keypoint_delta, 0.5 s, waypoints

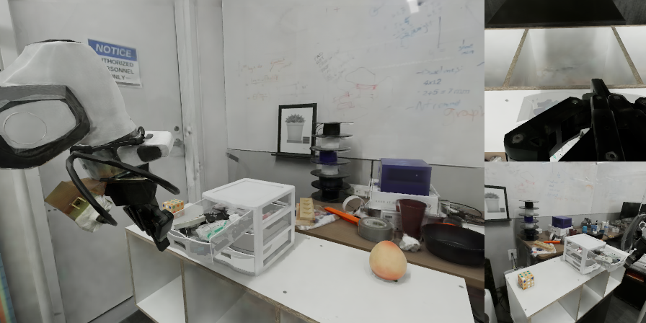R -158 226 415, 21 94 26, -78 0 62, 0. Camera 366, -1 18 98, 100 3 0

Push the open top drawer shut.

R555501567505500497498500503
